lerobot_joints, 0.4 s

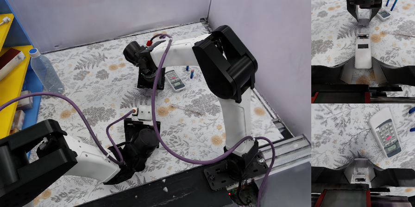R joints 27 114 77 -34 23 49, 389 -150 27, 45 -22 -86, -43 -90 1, 46. L joints -74 113 44 38 -44 -23, 227 -72 22, 85 -38 -37, -41 -91 0, 55. Camera -137 3 702, 55 -17 -82, -31 -95 0
{"right_j1.pos": 27.3, "right_j2.pos": 114.0, "right_j3.pos": 77.1, "right_j4.pos": -34.0, "right_j5.pos": 23.4, "right_j6.pos": 49.1, "right_grip.pos": 55, "left_j1.pos": -74.1, "left_j2.pos": 112.8, "left_j3.pos": 44.0, "left_j4.pos": 38.0, "left_j5.pos": -44.4, "left_j6.pos": -23.1, "left_grip.pos": 65}

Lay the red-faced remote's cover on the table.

{"right_j1.pos": 27.3, "right_j2.pos": 114.7, "right_j3.pos": 75.9, "right_j4.pos": -32.2, "right_j5.pos": 23.1, "right_j6.pos": 49.1, "right_grip.pos": 47, "left_j1.pos": -74.1, "left_j2.pos": 112.8, "left_j3.pos": 44.0, "left_j4.pos": 38.0, "left_j5.pos": -44.4, "left_j6.pos": -23.1, "left_grip.pos": 48}
